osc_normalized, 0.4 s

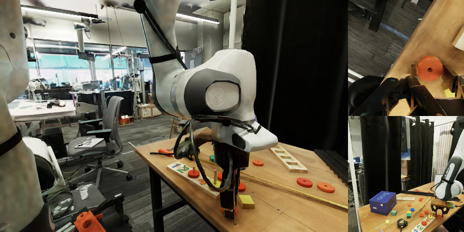R 380 -117 13, -1 -1 -100, 92 40 -1, 35. Camera 59 -299 308, 64 74 -21, 75 -66 -3

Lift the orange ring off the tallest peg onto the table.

[-0.001, -0.001, 0.007, 0.001, -0.004, -0.007, -0.27]
